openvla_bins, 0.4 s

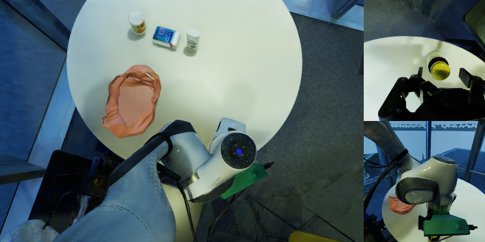R 104 110 805, -2 16 99, -89 44 -9, 78. Camera 921, 0 -14 -99

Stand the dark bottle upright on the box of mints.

128 132 148 129 127 129 227
